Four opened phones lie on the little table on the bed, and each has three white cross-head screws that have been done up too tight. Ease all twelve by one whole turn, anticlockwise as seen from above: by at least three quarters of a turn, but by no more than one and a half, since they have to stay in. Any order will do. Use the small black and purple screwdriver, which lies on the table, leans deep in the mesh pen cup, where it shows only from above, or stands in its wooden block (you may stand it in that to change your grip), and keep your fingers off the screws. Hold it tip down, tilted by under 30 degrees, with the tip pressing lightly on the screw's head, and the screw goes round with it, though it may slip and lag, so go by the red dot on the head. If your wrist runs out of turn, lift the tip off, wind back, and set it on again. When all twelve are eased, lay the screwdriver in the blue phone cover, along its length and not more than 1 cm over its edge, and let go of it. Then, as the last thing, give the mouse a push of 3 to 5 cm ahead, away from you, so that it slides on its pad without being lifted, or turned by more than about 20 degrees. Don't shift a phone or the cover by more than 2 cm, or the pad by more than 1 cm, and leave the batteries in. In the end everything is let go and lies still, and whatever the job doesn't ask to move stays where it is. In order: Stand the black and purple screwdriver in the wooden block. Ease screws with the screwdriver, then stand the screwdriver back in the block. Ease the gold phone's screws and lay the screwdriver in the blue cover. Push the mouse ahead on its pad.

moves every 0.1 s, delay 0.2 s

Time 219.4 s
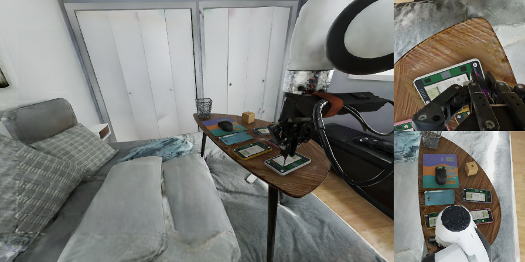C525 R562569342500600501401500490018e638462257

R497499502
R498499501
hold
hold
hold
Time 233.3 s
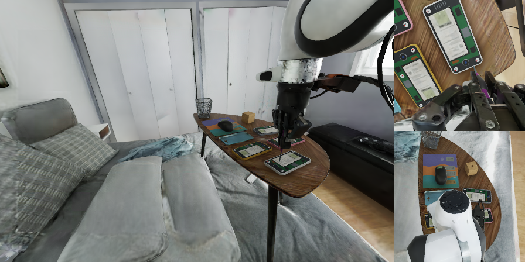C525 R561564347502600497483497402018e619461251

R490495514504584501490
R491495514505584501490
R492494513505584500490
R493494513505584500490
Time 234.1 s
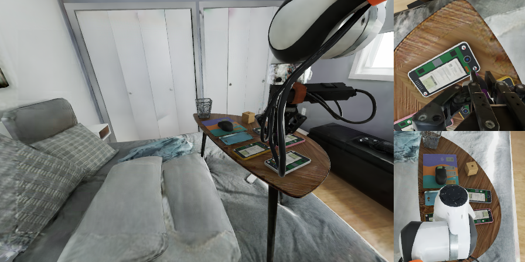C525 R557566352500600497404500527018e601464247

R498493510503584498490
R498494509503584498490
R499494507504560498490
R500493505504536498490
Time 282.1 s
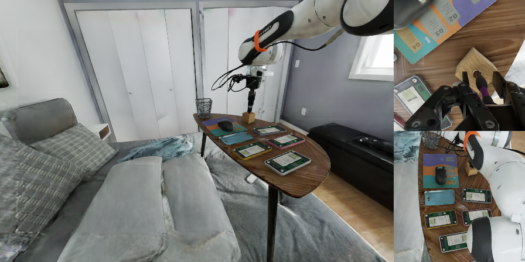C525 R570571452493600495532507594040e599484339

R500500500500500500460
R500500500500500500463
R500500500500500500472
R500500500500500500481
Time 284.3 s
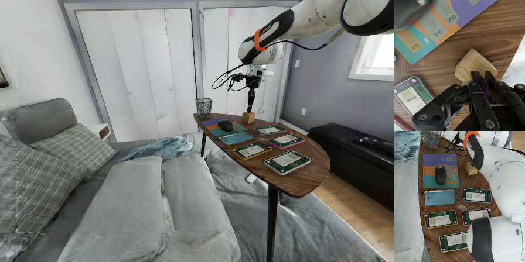C525 R570569453492600497532505595018e599483338

R502466496
R503473496497501499490
R503484496497501498490
R503491497497501498490
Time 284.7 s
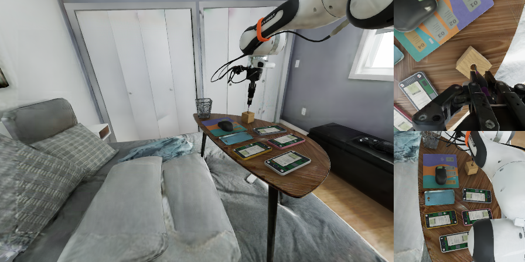C525 R569559453491600498531505595018e600481337

R503495497497501498490
R503497497497501498490
R503497497497501498490
R503497498497501498490
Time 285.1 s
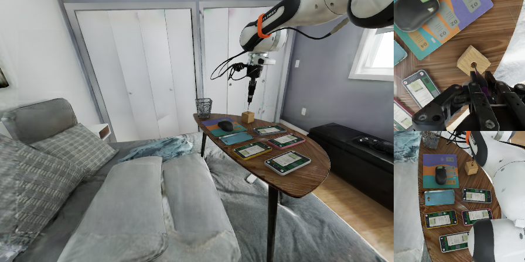C525 R569557453491600498531505595018e600481337

R503497499
R502499501
R501502502
R500503502
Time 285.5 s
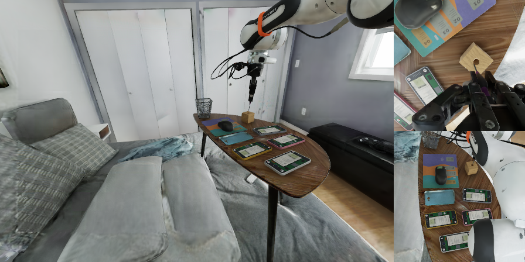C525 R570556451492600495531507595018e600482337

R500503502
hold
hold
R501498500
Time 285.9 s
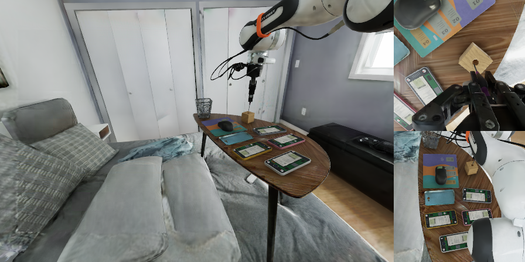C525 R570557452493600495532507594018e599483338

R501498499
hold
hold
hold
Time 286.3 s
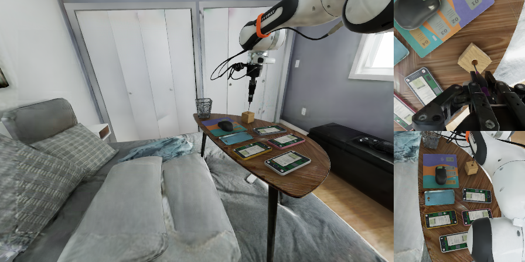C525 R570557452493600495532507594018e599482337

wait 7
R499500494
R497499489
R494499477
R492498467501500500490
R490498458502500499490
R489498453503500499490
R489498450504500500490
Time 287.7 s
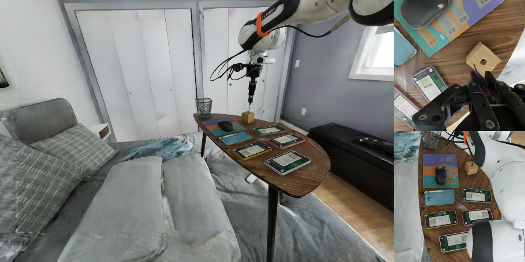C525 R568557446494600493532508594018e599478333

R490499448504500500490
R491500448504501500490
R491500448504501500490
R490500449504500500490
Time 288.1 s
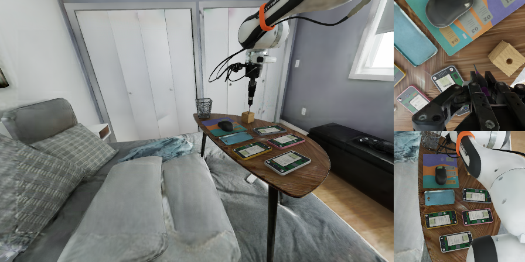C525 R563556431497600494532506594018e601469321

R490500450504500500490
R489500450504500501490
R489500451504500501490
R489500452504500501490
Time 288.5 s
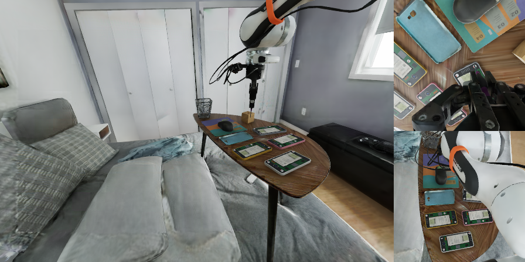C525 R561556418498600495533506594018e603463311

R489499452505500500490
R488500453505500500490
R488500454505500500490
R488505457505500501490
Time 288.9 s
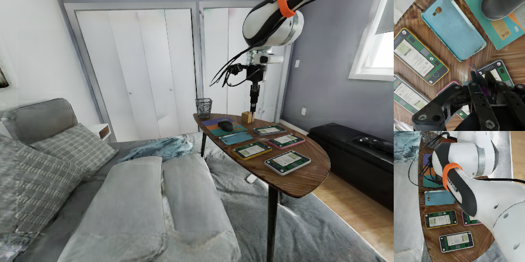C525 R557556404499600496533504594018e607459301

R490509463504500501490
R493511472504500501490
R494512479504500501490
R495512485504500502490
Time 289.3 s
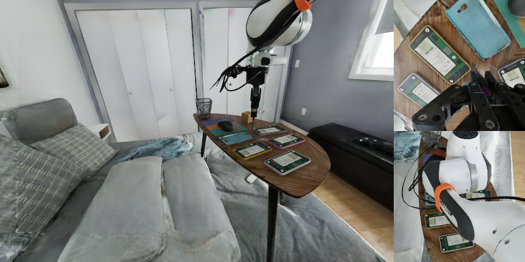C525 R554558391501600496533503594018e610457294

R494511489504500502490
R495509491504500502490
R494507493504500502490
R495505495504500502490
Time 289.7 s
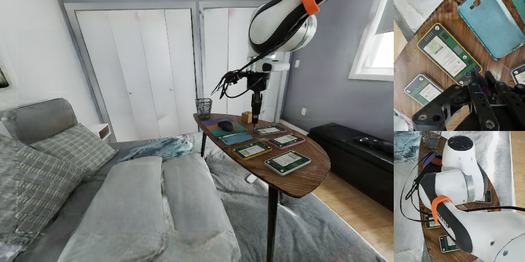C525 R554562386501600497533503594018e612457291

R495504496504500502490
R495504496503500501490
R494504496503500501490
R494503498503500501490
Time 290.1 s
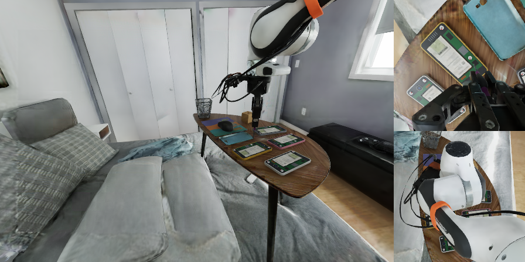C525 R553563384501600497533502594018e612457290

R494502500504499502490
R495500502504499502490
R496499503504500502490
R496498503503500502490
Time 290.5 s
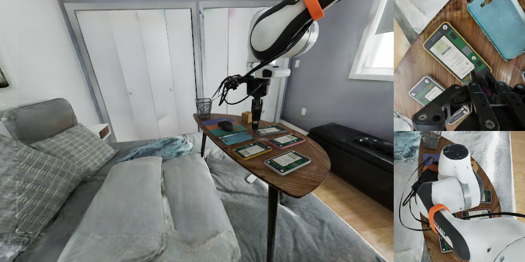C525 R553565383501600497533502594018e612457289

R496498503503500502490
R497499502503500502490
R498500501
hold
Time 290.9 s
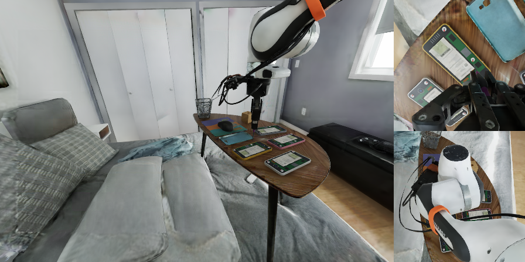C525 R552564383500600499533500595018e612457289

hold
hold
hold
hold
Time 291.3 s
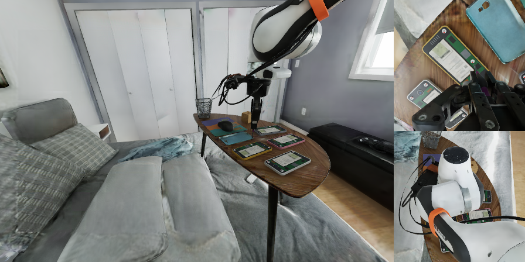C525 R552564383499600501533500595018e613456288

R500501501499503500490e498500502
R500504501499510500490e497500503
R499508501499519500490e496501505
R499512501499525500490e495501506
R498514502499527500490e494501508
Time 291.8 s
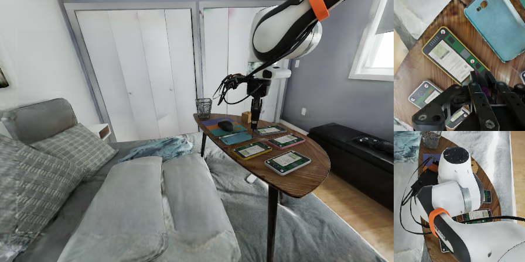C525 R552565383499600501543500590018e613456288

R498513503499522500490e494501508
R497510504499514500490e494501508
R497507504499507500490
R497505504499503500490
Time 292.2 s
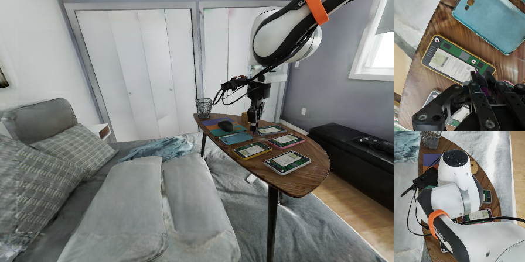C525 R552567383500600501560499580018e612456288

R498504504
R498504504
R498504504
R497502503
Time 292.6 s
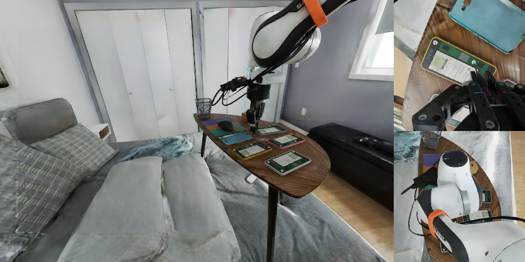C525 R552568383500600501562499578018e612457289

R497501503
R497499502
R498498501
R499498499
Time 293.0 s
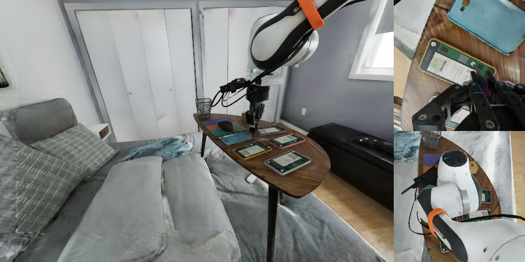C525 R552569384500600501562500578018e611457290

R499499498
R500499498
R501500498
R501500498
